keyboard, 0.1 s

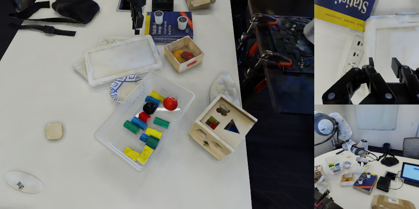R -99 538 652, -14 97 -19, 28 -14 -95, 39. Camera 647, -1 89 45, 100 1 0

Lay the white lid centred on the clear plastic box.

-
